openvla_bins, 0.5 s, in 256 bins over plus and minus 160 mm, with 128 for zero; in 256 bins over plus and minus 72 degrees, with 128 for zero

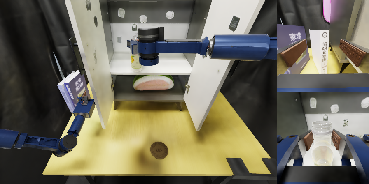R -11 -268 694, -14 -51 85, 99 -8 11, 39. L -279 3 800, 3 -63 77, 100 2 -2, 75. Base. Camera 730, 0 -77 -64

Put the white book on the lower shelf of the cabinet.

127 120 113 129 128 128 112 128 128 128 128 128 128 255 128 128 128
